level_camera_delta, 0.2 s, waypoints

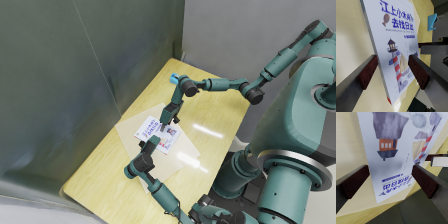R -16 905 454, -30 88 -36, -45 -46 -76, 65. L -72 908 356, 24 71 66, 50 -67 55, 46. Camera 967, 0 86 51, 100 0 0

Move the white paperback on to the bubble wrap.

R497501494501500500498 L500502497503501500499
